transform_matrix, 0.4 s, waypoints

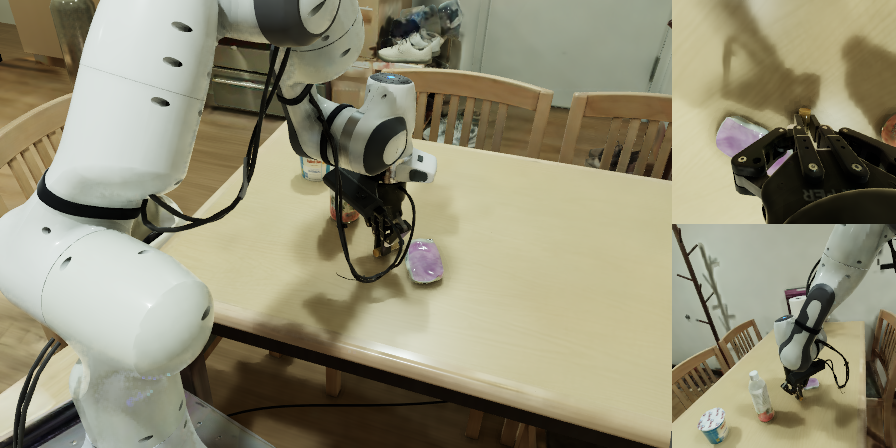R 585 10 21, 1 0 -100, 38 92 0, 15. Camera -225 -425 732, 67 45 -58, 56 -83 0
matrix: -0.925 0.381 0.006 0.585 0.381 0.925 -0.002 0.010 -0.006 0.000 -1.000 0.021; gripper: 0.015

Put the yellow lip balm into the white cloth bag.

matrix: -0.933 0.359 0.014 0.562 0.360 0.933 0.017 0.080 -0.007 0.021 -1.000 0.077; gripper: 0.000
